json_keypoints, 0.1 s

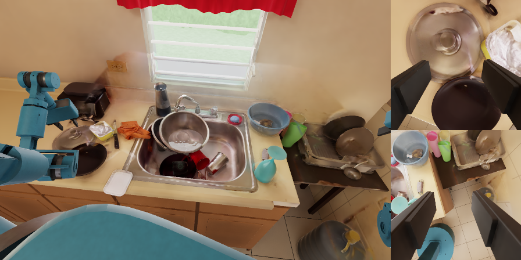R 626 -378 391, 51 5 -86, 0 -100 -6, 40. L 435 808 136, 21 16 -96, 70 -72 3, 58. Base. Head 22 45. Camera 57 24 765, 67 25 -70, 37 -93 3
{"right": {"points": [565.4, -384.4, 494.2, 626.1, -348.1, 392.7, 626.1, -407.6, 389.0]}, "left": {"points": [410.3, 788.6, 252.2, 462.2, 780.3, 137.6, 408.1, 835.9, 135.3]}, "base": [0.0, 0.0, 0.000], "head": [0.382, 0.785]}

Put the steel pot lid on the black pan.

{"right": {"points": [565.6, -384.3, 494.0, 626.3, -348.4, 392.5, 626.4, -407.3, 388.8]}, "left": {"points": [410.5, 788.8, 252.5, 462.2, 780.4, 137.8, 408.2, 835.8, 135.5]}, "base": [9.4, -3.2, -0.007]}
